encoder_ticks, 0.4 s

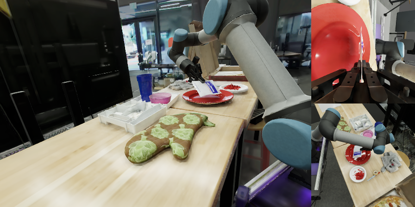R joints -195 -48 55 -42 -103 82, 535 -59 98, -84 0 -55, -55 0 84, 2. Camera -61 573 280, 83 -46 -33, -52 -85 -10
-169,1507,2675,1575,882,2979,2

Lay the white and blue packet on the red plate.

-173,1518,2672,1577,879,2979,0
